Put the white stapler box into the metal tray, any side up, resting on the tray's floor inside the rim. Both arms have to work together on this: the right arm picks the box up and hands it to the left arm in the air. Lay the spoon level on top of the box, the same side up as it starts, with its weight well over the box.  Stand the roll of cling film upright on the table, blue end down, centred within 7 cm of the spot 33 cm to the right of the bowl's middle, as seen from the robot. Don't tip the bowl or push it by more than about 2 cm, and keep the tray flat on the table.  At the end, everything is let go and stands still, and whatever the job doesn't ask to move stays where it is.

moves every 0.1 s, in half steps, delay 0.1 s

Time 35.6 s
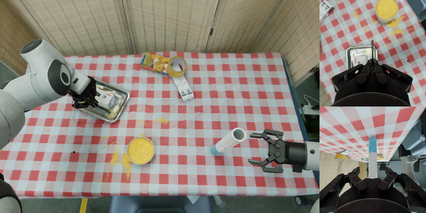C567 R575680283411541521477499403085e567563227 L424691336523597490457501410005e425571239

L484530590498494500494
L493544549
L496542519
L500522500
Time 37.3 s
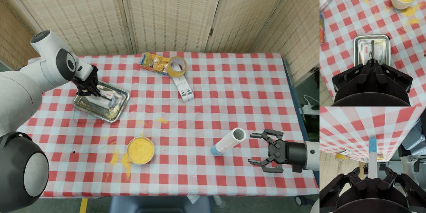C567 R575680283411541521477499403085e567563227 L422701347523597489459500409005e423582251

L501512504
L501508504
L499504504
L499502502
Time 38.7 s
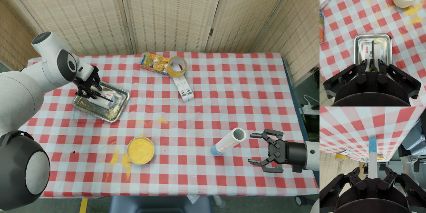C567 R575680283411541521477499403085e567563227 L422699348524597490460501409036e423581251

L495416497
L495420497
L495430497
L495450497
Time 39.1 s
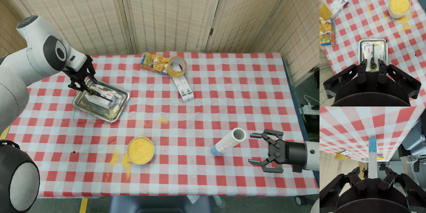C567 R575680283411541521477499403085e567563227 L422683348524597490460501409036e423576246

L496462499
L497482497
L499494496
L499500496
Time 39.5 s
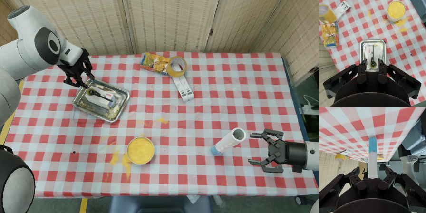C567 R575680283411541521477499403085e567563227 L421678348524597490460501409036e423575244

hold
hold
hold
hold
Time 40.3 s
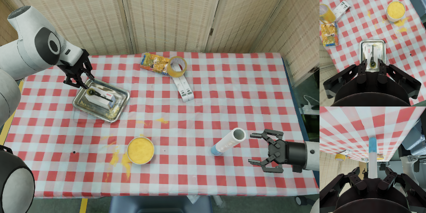C567 R575680283411541521477499403085e567563227 L421678348524597490460500408036e423575244

hold
hold
hold
hold
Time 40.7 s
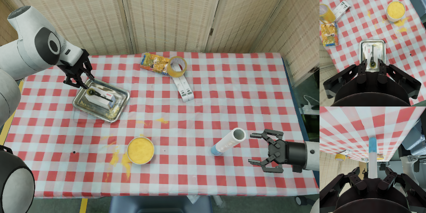C567 R575680283411541521477499403085e567563227 L421678348524597490460500408036e423575244

done
